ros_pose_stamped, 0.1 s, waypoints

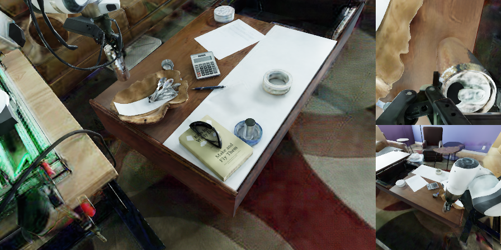R 410 247 159, 3 0 -100, -32 95 -1, 53. Camera 148 -593 716, 34 52 -79, 76 -65 -10
pose: {position: {x: 0.4101, y: 0.2468, z: 0.1593}, orientation: {x: -0.163, y: 0.987, z: -0.001, w: 0.014}}
gripper: {position: 0.0532}

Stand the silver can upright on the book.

pose: {position: {x: 0.3992, y: 0.2402, z: 0.2033}, orientation: {x: -0.161, y: 0.987, z: -0.002, w: 0.000}}
gripper: {position: 0.0530}
